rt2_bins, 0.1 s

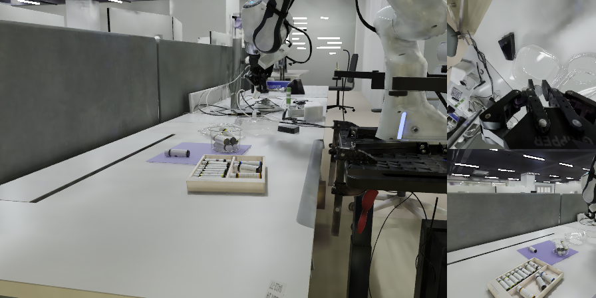R 461 -376 197, -5 -52 -85, 64 65 -42, 21. Camera 228 1377 306, 21 -96 -20, -98 -21 0

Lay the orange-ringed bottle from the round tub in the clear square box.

0 127 124 125 127 125 123 255
